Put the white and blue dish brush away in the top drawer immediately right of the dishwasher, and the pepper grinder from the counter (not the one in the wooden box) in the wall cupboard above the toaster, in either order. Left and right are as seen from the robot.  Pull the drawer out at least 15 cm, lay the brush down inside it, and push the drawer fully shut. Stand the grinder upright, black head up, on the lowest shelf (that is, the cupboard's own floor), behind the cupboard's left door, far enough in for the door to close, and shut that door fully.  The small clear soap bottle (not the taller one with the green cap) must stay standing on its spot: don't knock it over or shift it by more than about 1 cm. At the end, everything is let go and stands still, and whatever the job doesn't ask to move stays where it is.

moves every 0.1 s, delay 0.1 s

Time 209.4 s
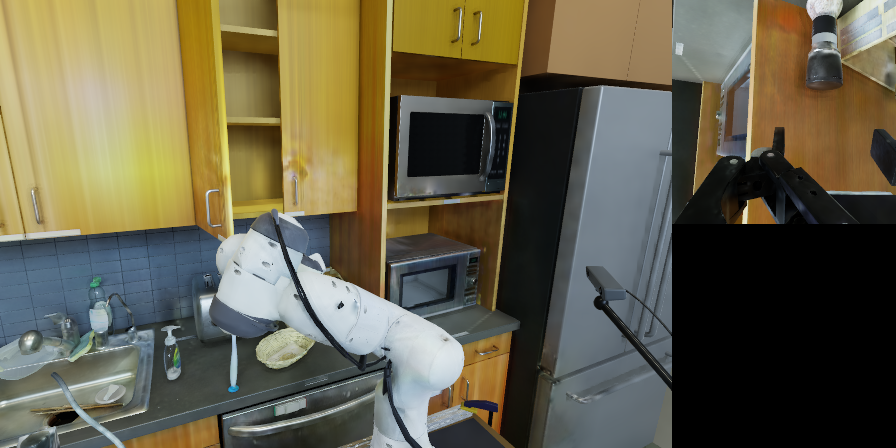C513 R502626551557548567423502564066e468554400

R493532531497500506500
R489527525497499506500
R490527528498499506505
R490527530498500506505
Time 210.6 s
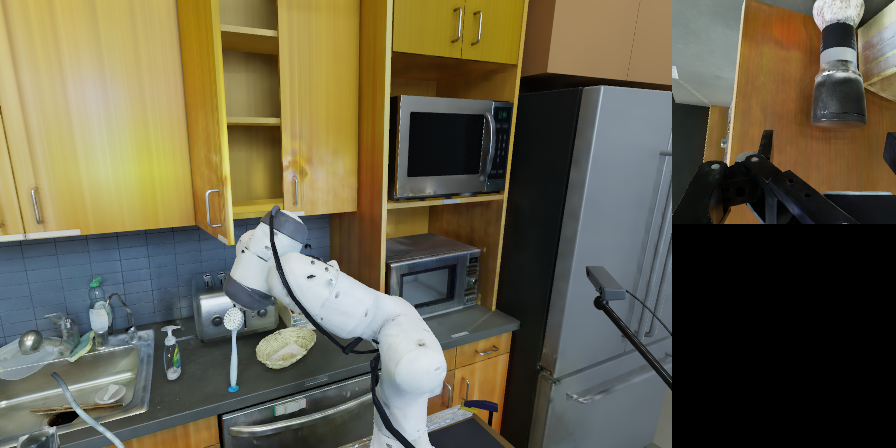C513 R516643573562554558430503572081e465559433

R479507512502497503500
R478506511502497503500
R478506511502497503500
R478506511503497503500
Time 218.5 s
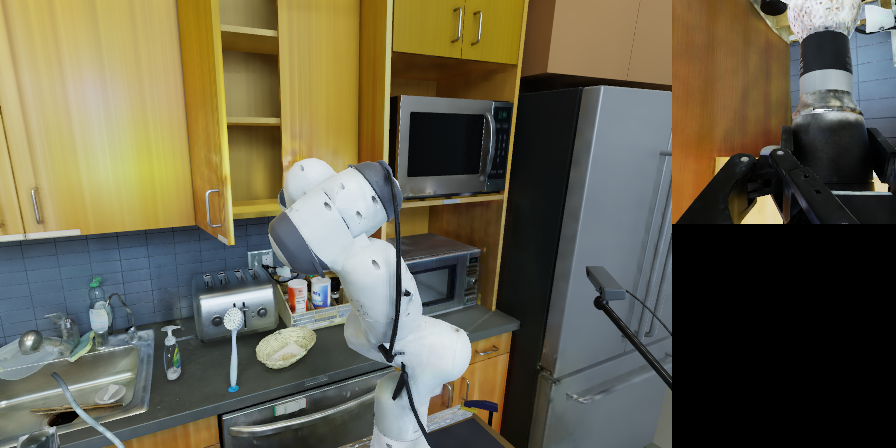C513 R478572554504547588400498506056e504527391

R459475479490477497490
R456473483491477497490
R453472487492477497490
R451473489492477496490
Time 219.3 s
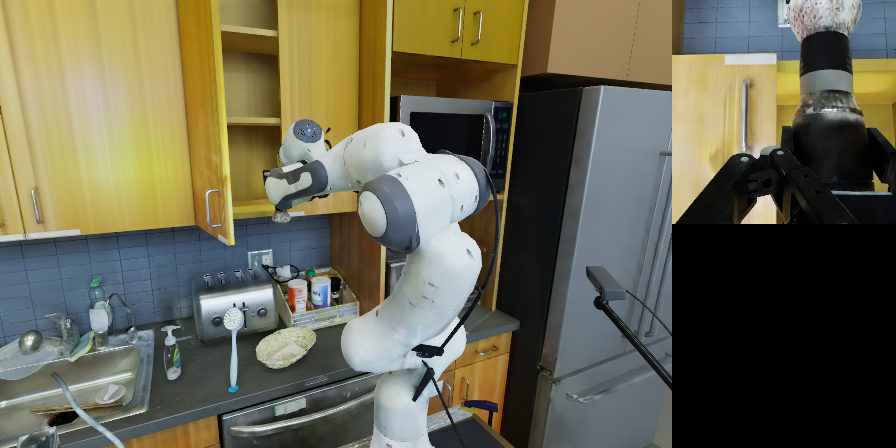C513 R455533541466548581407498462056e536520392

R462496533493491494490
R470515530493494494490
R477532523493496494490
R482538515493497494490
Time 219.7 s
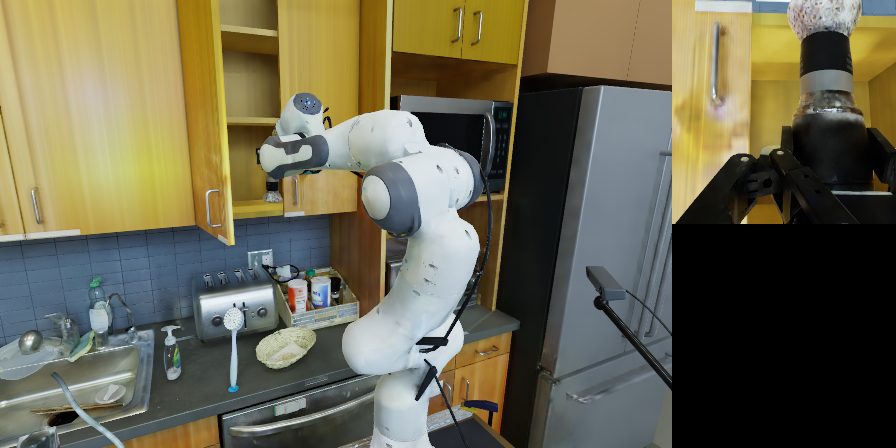C513 R449520546460548578410498455056e537517401

R486538510494497494490
R487536508494497494490
R488531507495497495490
R491522507497498497490
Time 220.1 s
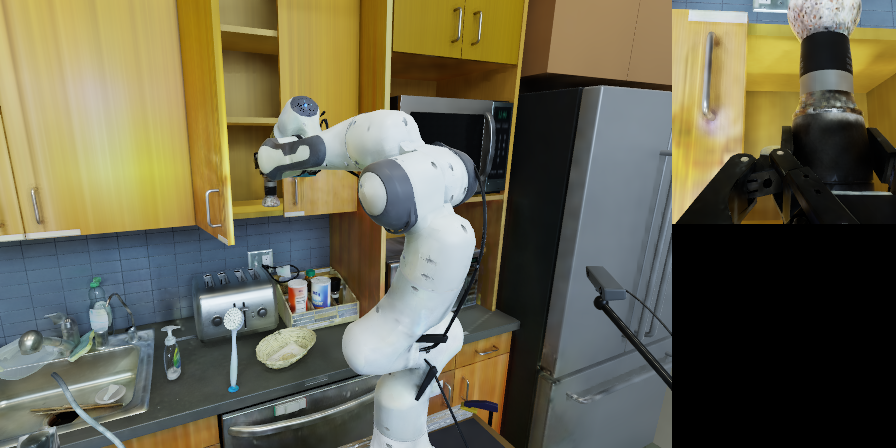C513 R446526548460552576411499454056e536516405

R496512505
R500502503
R502496500
R502494499
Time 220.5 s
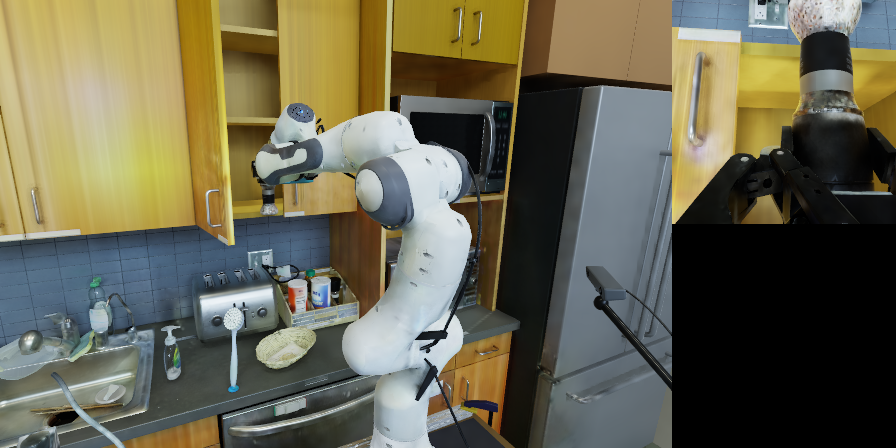C513 R444531550460555573412500453056e535516408

R502496498
R502499498
R503500498
R503500498
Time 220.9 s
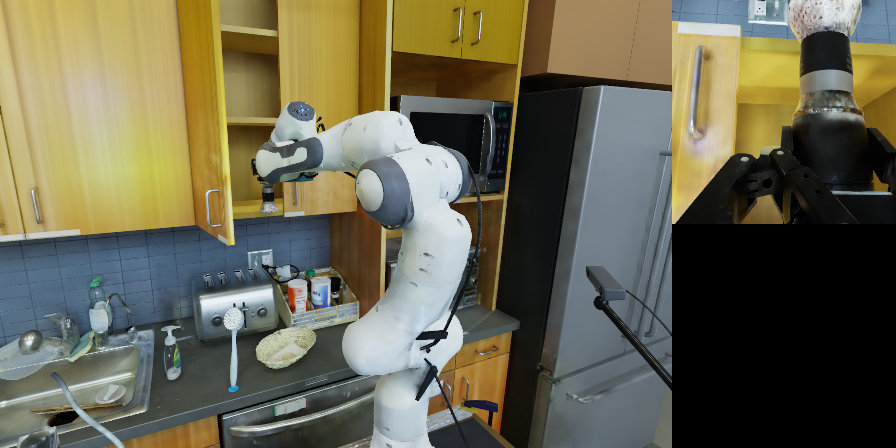C513 R444530550460555574412500453056e535516408

R503500498
R502501498
R502501498
R502501498
R493500510
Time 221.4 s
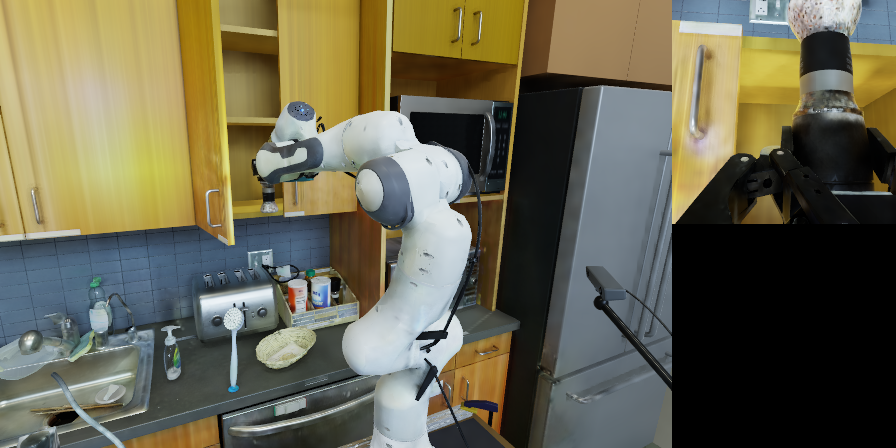C513 R444530550460555574412500453056e535516408

R484500522
R476500533
R467499544
R461499552
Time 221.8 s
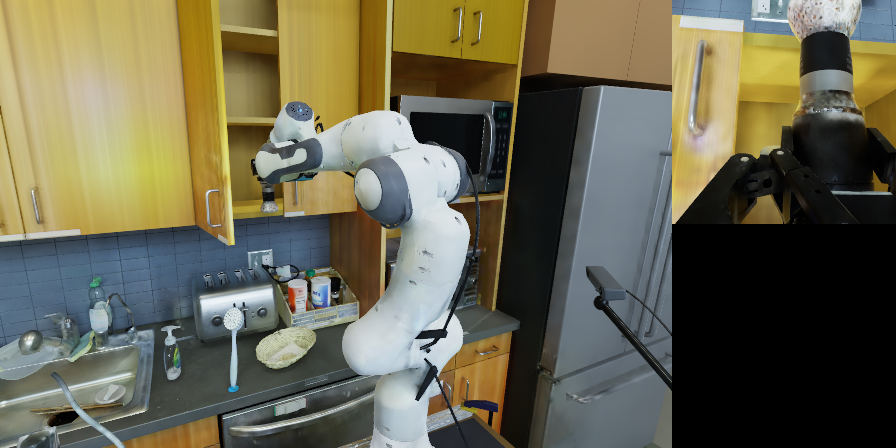C513 R443530552461554574412502452056e534516411

R461499554
R461499556
R463499556
R468499548498501502490
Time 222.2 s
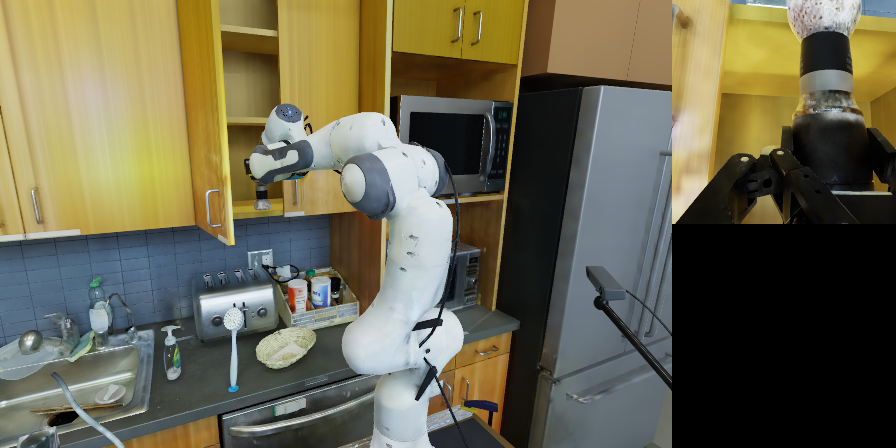C513 R435530564461554574412502452056e528516424

R469500548498501502490
R470501549497501502490
R477500539497501502490
R477501539497501502490
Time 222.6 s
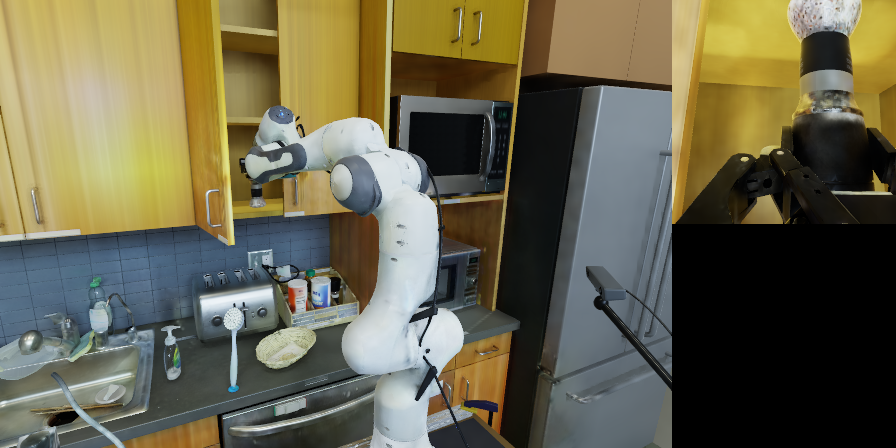C513 R428530575461554575412502452056e523518436

R476502539498501502490
R476506538498501502490
R475509537498501502490
R479515530497501502490
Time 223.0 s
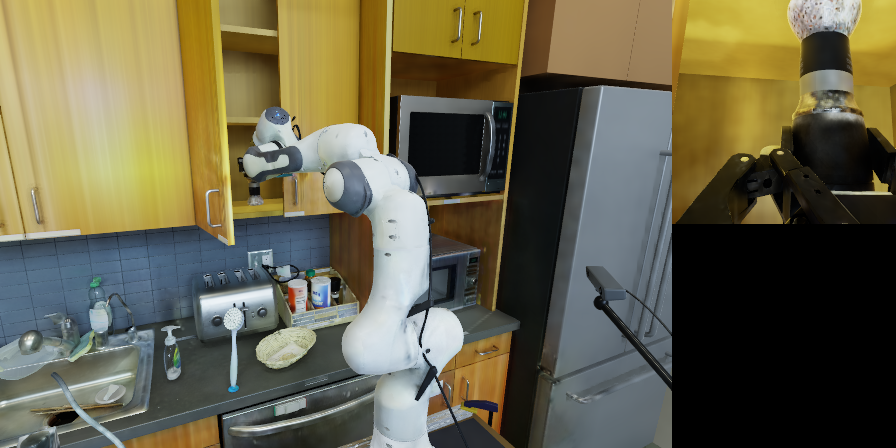C513 R424530584461554575412503452056e520522446

R484518524497501502490
R489516517497501502490
R492511512498501502490
R494507509
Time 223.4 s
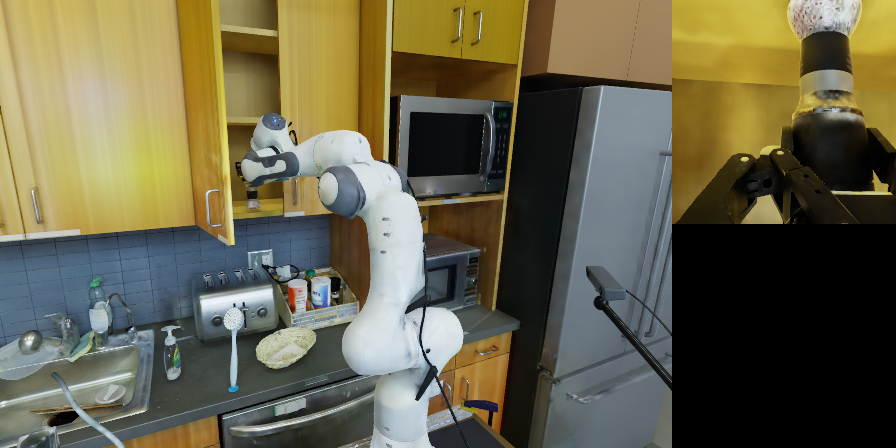C513 R421535589461555574412502452056e517525452

R494505508
R494505508
R494505508
R494505508499501502527
R494505508499501502527
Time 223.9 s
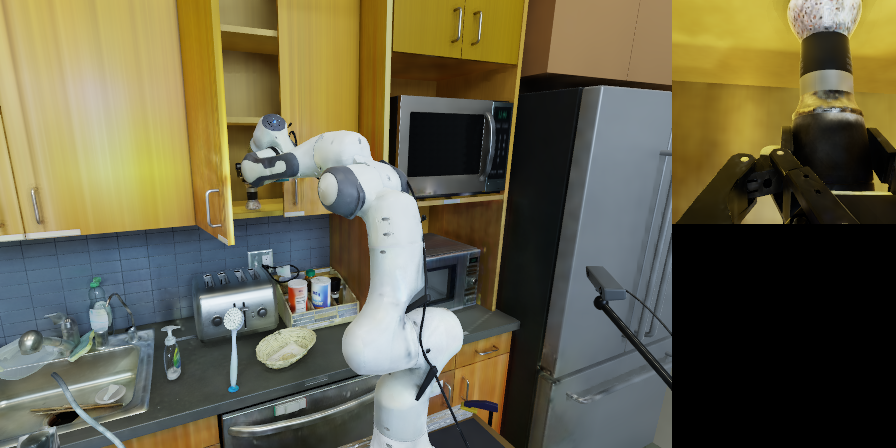C513 R421535590461555574412502452056e517525452

R494504507499501502527
R495505506499500501518
R496506504499500501506
R498505502
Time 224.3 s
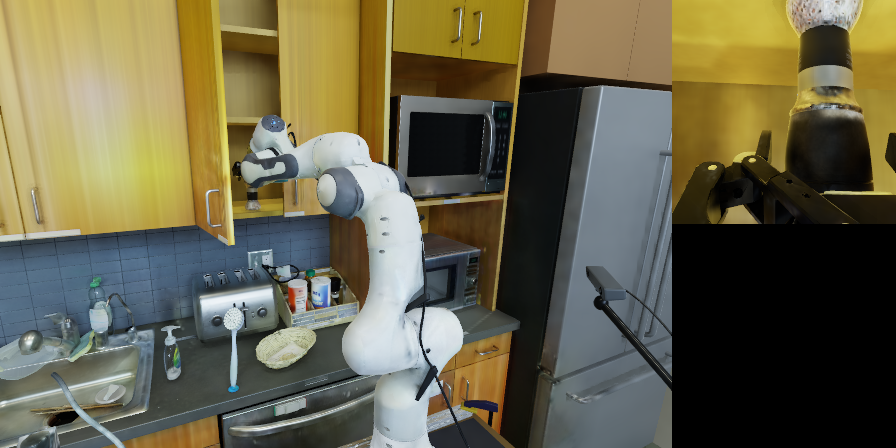C513 R420535591461554574412500453083e516526453

R499502500
hold
R500499497
R501500497
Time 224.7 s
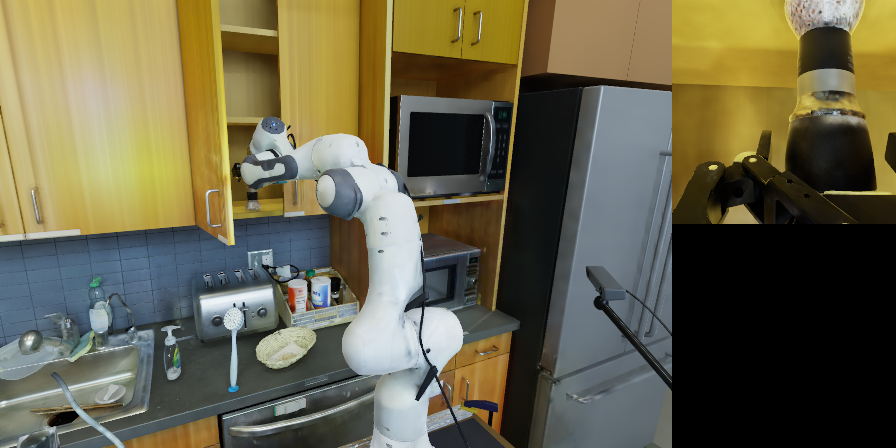C513 R419536592460554574412500453083e516527455

R502501498
R502501498
R505499494
R508497489
R514492479
R521488468
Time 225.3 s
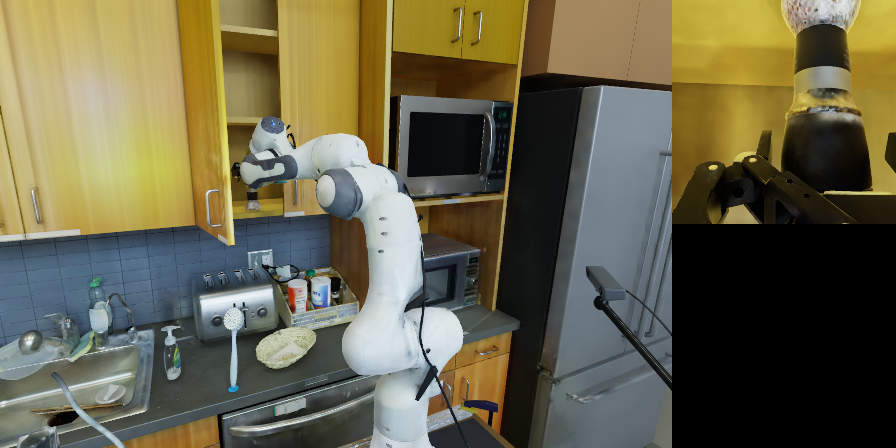C513 R419536592460554574412500453083e516526454

R528488457
R533490450
R534494450
R536499449
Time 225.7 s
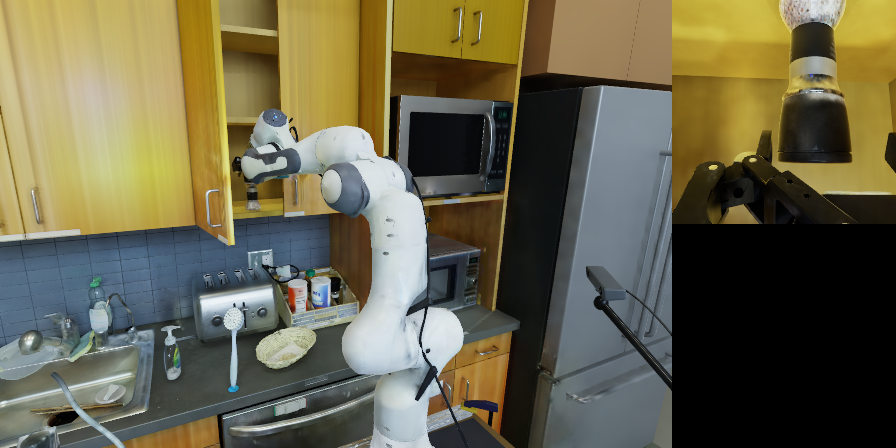C513 R423530583460553575412500453083e519522446

R538503449
R537505452
R539506452499500498494
R540505452499500498494
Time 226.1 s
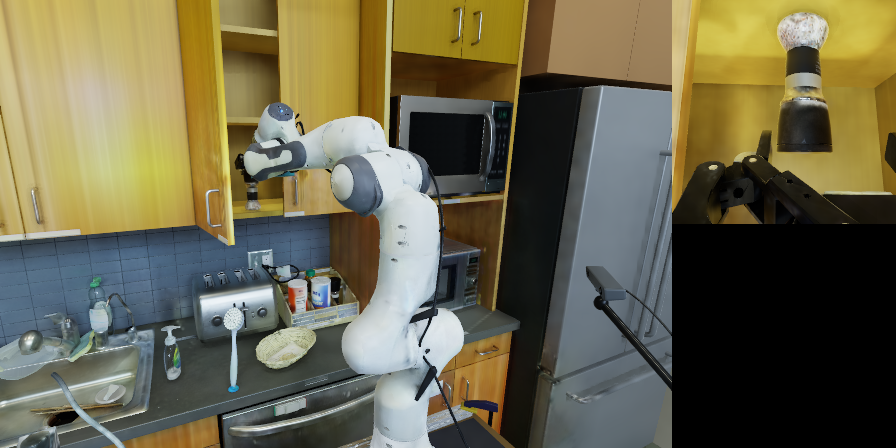C513 R429528571460554574412499453082e525517432

R540505454500500499494
R541504454
R540504454
R538504455
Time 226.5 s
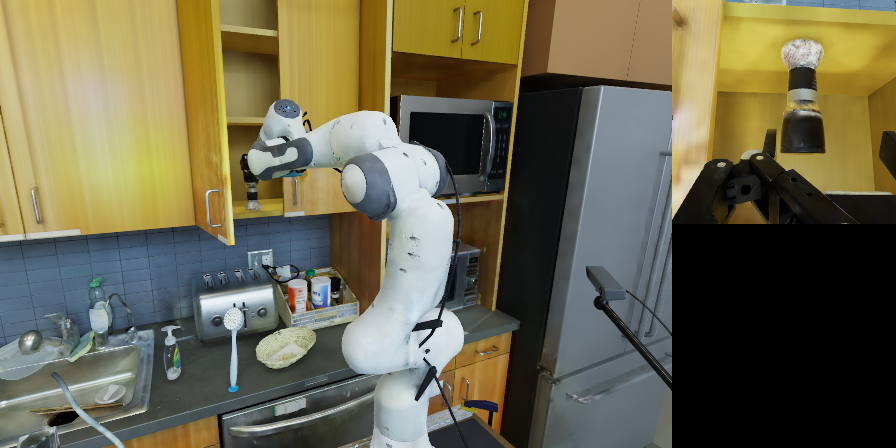C513 R436527559461554574411500454076e530516419

R531504464
R527505469499499500495
R524506473499499500495
R522506476499498500495
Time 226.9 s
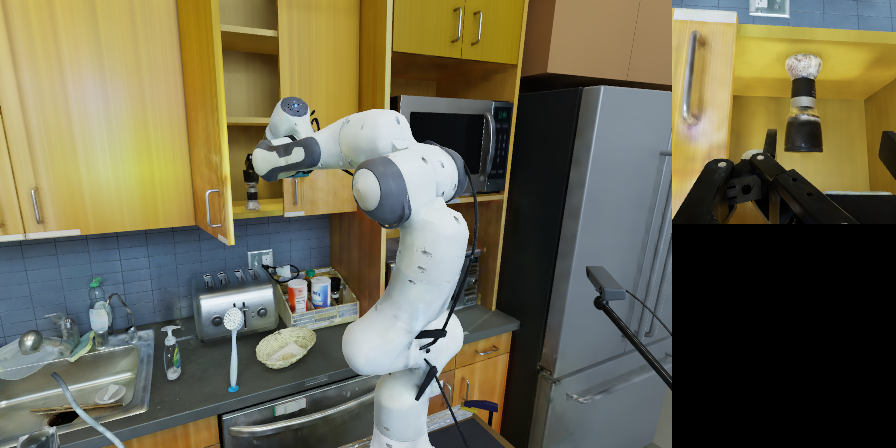C513 R442526549462554575411501454073e534516409

R521506478
R520505479
R519504481
R518504482
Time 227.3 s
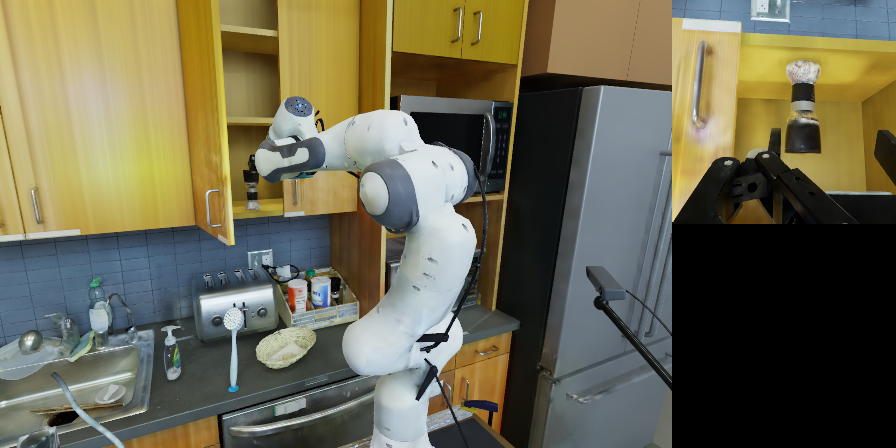C513 R445527545461554575411501454071e537517404

R517505483
R517505483
R516505484
R514505486
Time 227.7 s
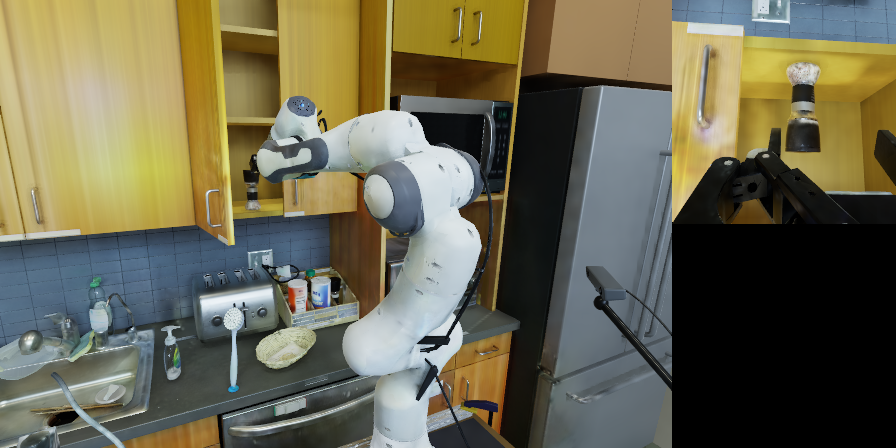C513 R446526543461553575411501454071e538517402

R513506489
R512506491
R511506492
R511505492
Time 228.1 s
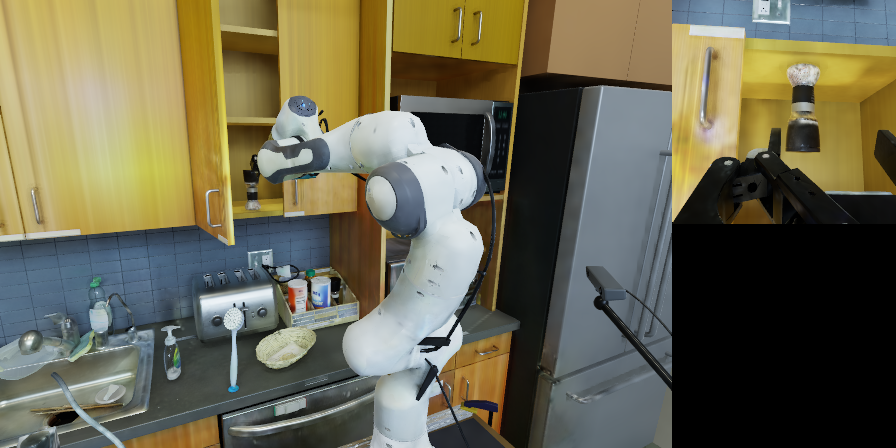C513 R447526541461553575411501454071e539517400

R510504492
R507502493
R503501495
R500501498
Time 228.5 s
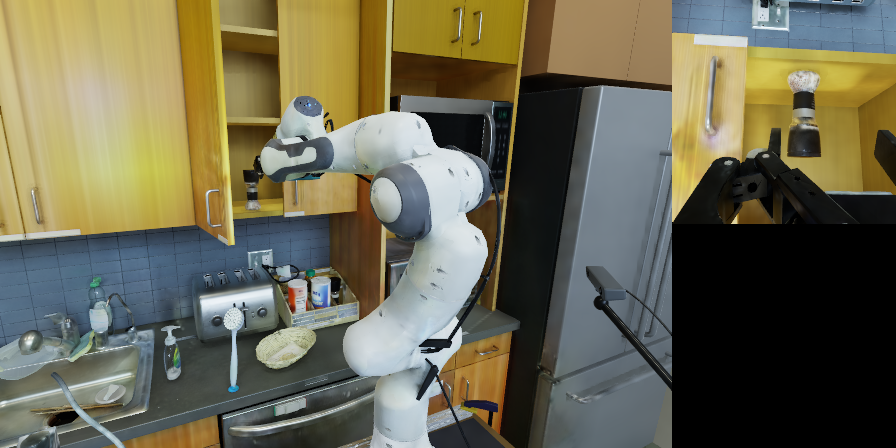C513 R450527539460554574412500453071e540518398

hold
R498500503
R498500503
R498499503
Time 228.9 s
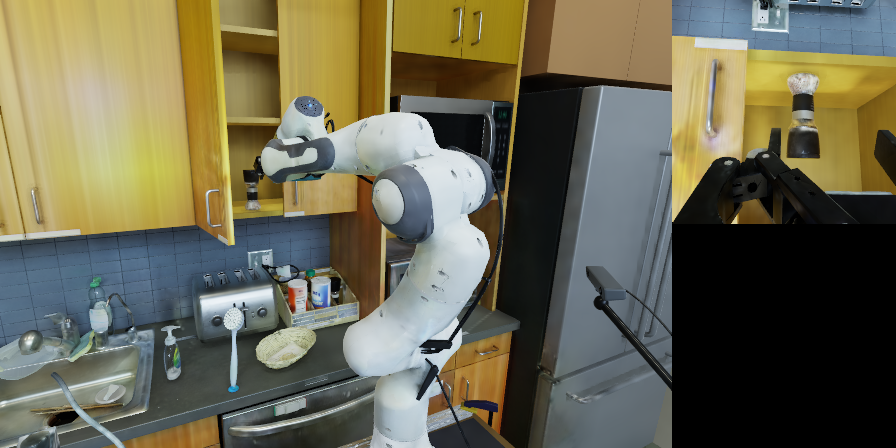C513 R450528539460554574412500453071e541518397

R498499503
R498499503
R498499503
R498499503
R498499503
R500499488500502500489
R502498474501504501489
R505497459501506501490
R509498462501506500500
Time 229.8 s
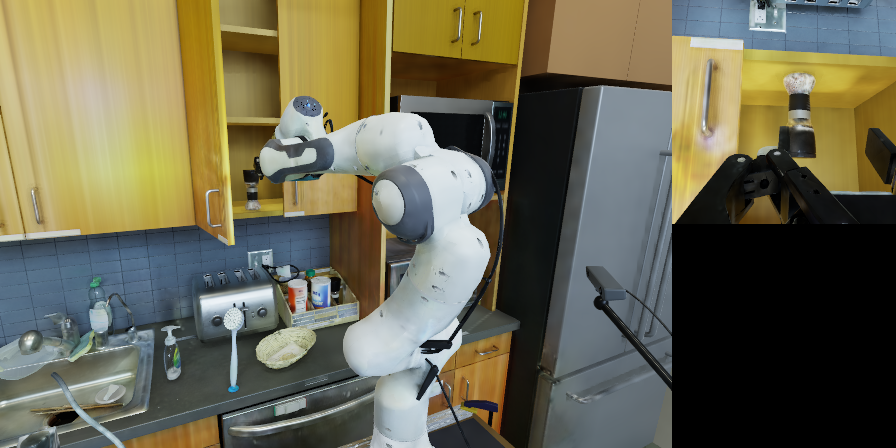C513 R448527536460554574412500453059e541519396

R516499456502508500489
R520500454502509500489
R521501450502510500490
R519502460502509499500
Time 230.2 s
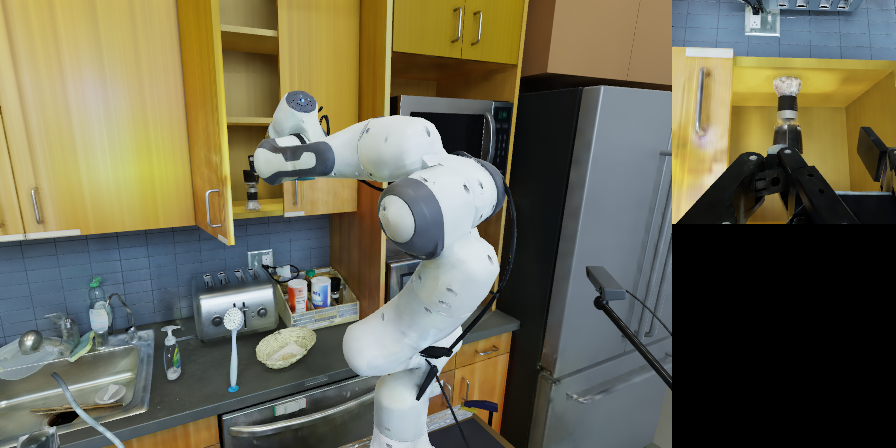C513 R448526525462554575411498455048e543522387

R520502459503509499489
R520502459503510500489
R521502455504510500490
R519501465504509500500
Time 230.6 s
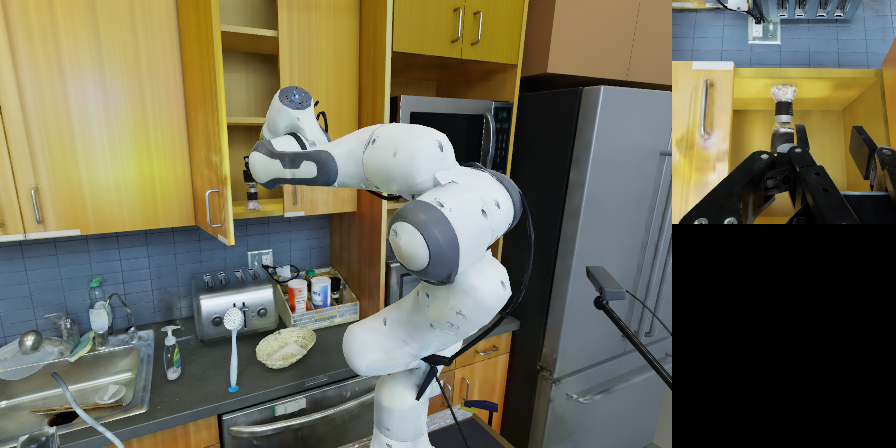C513 R448525512465554576409498459037e545527378

R518501463504510500488
R516501461504511500488
R513501456504512500489
R513500467504510500500
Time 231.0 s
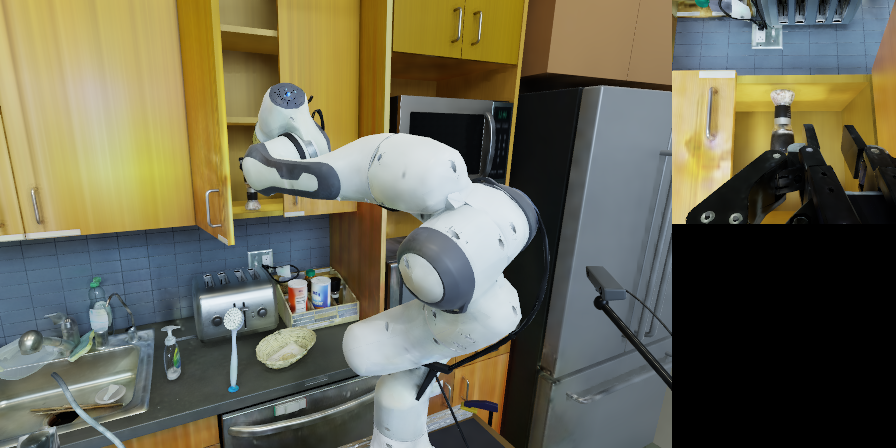C513 R449525500468553578407499463025e546533369

R507500468506512500490
R500500469507514501490
R493500466507516501491
R497498476507514501500
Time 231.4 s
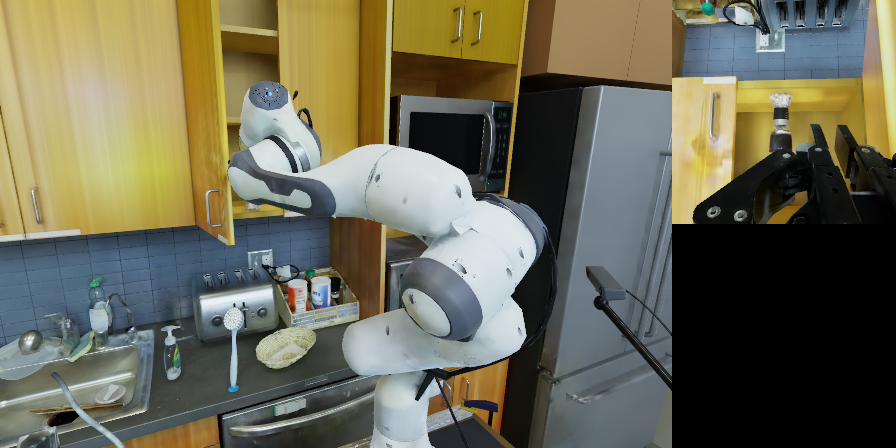C513 R445526489473552581405499469015e545538363

R492494479508515501494
R487491482508515501494
R479491481509517501494
R485490487508514501500
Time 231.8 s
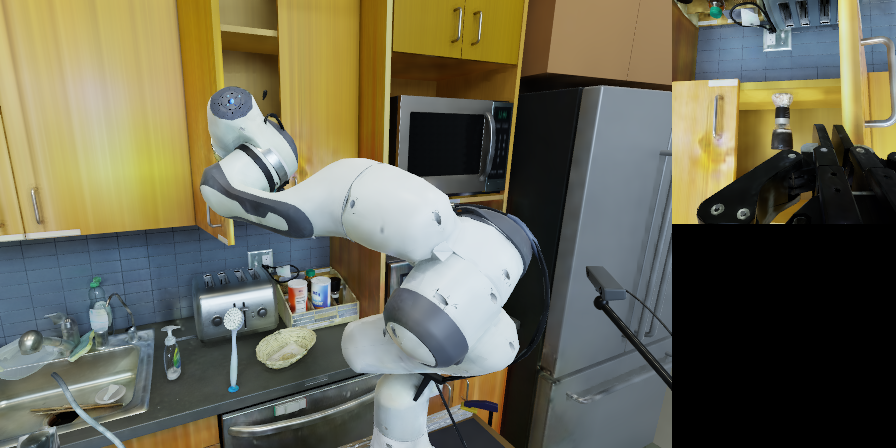C513 R438527480480549585403500477009e539542358

R481489489509515501493
R479489491510516501493
R472488489511518502494
R480488493510515501500
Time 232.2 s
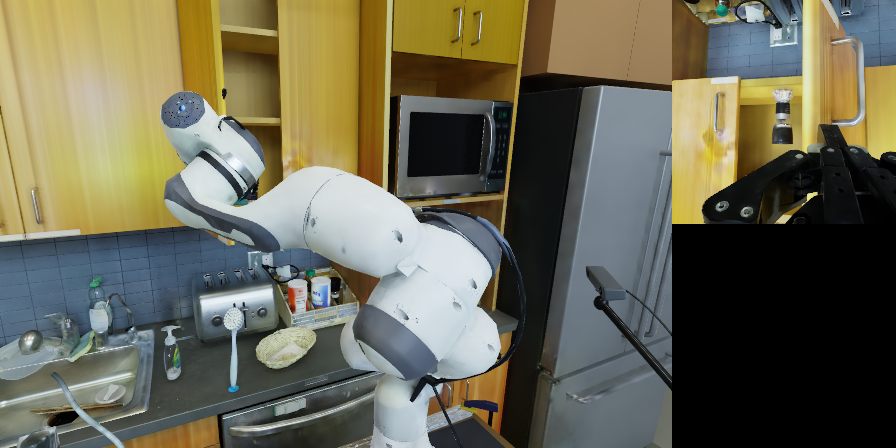C513 R429528476488545588401500487002e529544356

R482487510509514501500
R485486526507513501500
R484485536506512501499
R487487545505511501499
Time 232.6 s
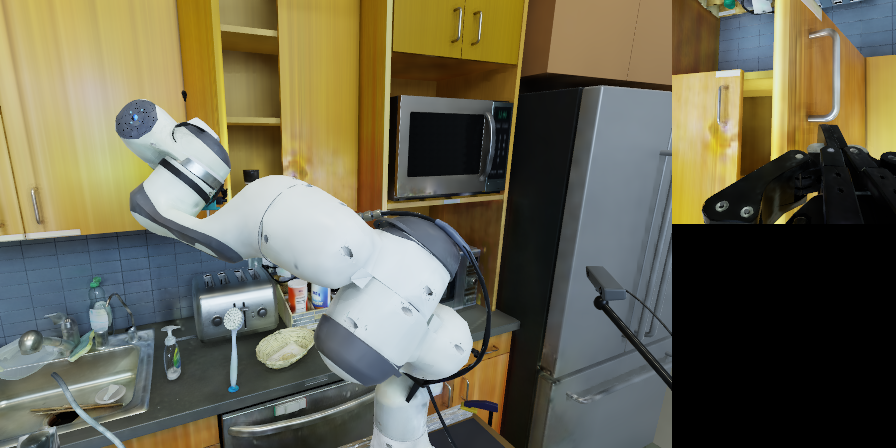C513 R421527477497541591400501497002e516546358

R489488550504509501499
R494489544503507502499
R506489538502503502499
R516490531502499502499
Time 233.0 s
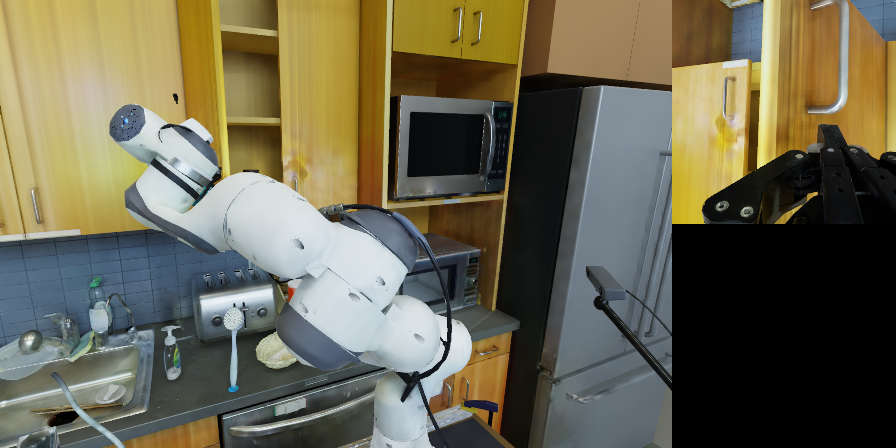C513 R418526490505539592400502505002e506545363

R526492530503496502499
R535494532503494501499
R538499532502494500499
R540501536502494499499
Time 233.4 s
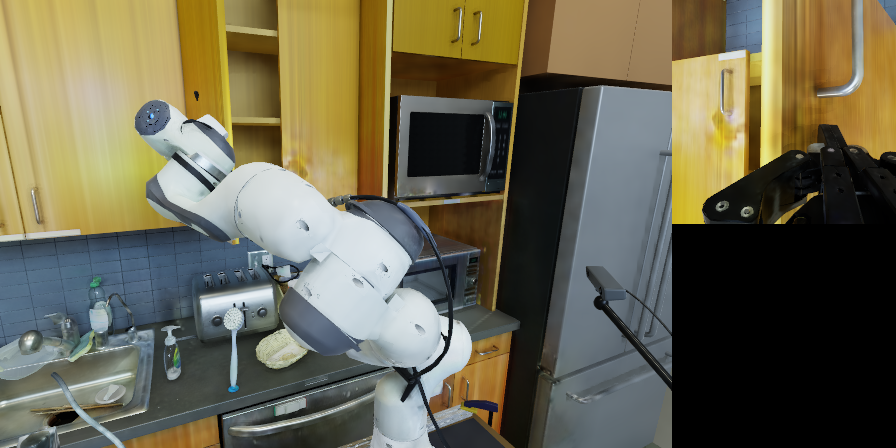C513 R424523498501539592400499501002e508541365

R539502539502493499499
R537503542502493499499
R527503531502495499499
R524504533502495499499
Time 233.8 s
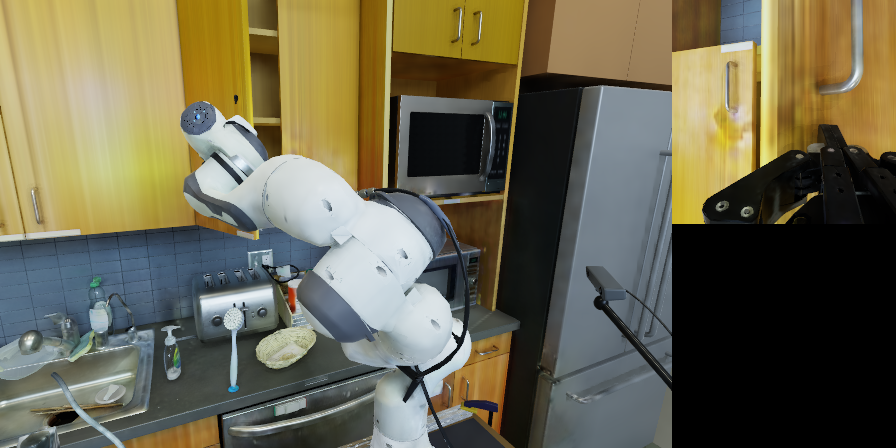C513 R434523508494539592400499494002e514538366

R522503535502494499499
R523502540502492499499
R518502531501494499499
R517503535501494499499
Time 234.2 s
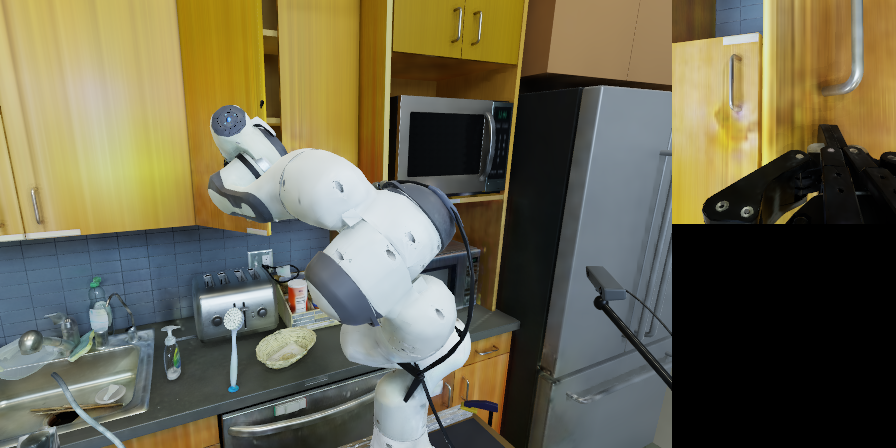C513 R441523517489538592401499489002e517534369

R514503538501493499499
R513502543502492499499
R510502534501494499499
R508503537501494499499
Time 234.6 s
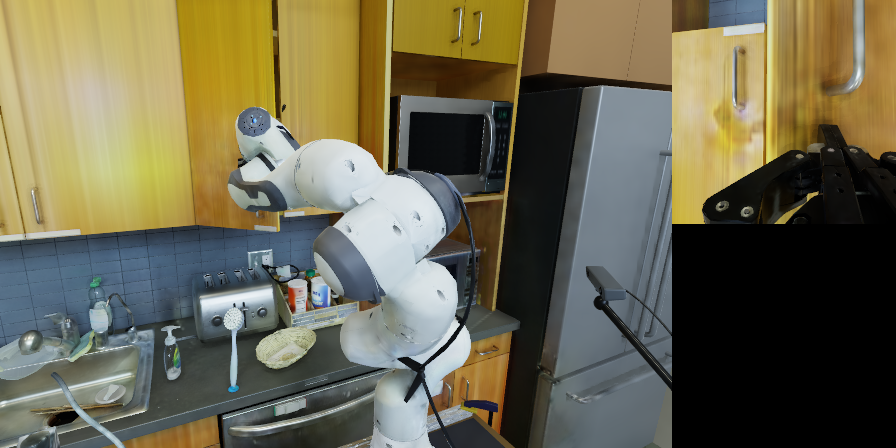C513 R446523527484538591401499483002e520529375

R506502540501493499499
R504501545501492499499
R502500535501493499499
R498500539501493500499
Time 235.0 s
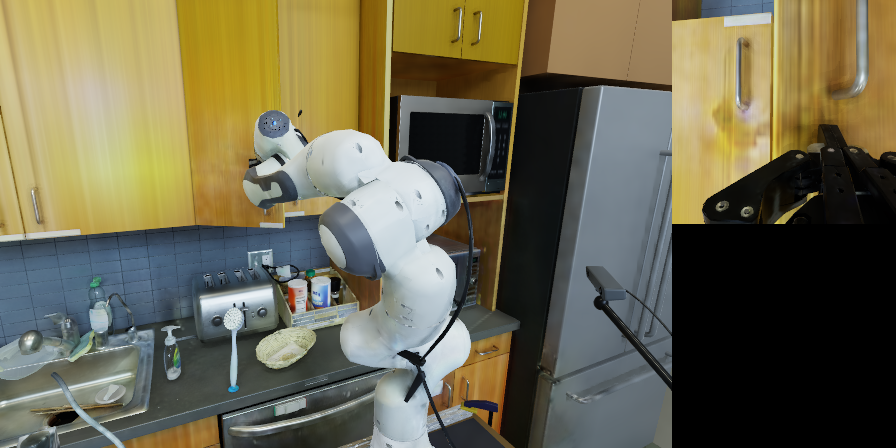C513 R450524538479538590402499478002e522524384

R494498542501492500499
R492497547501491500499
R492497538501493499499
R490497539501493500499
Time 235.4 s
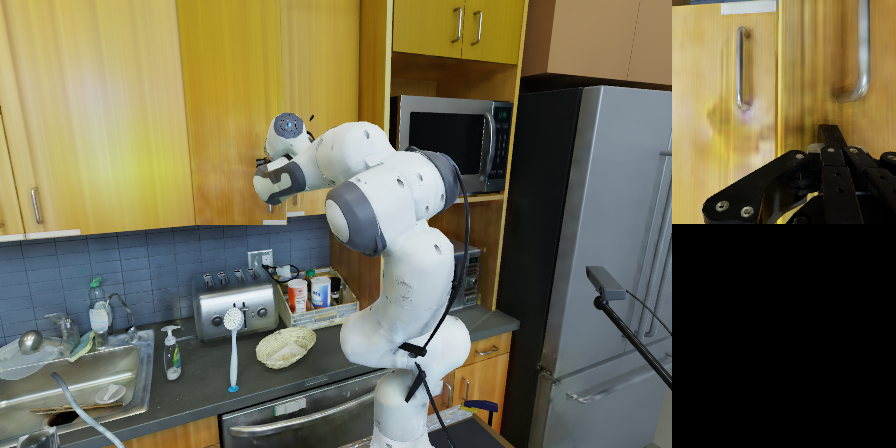C513 R451525549474538589404499472002e524520394

R487497539502493500499
R485496540502493500499
R484496540502493500499
R486496531502494500499
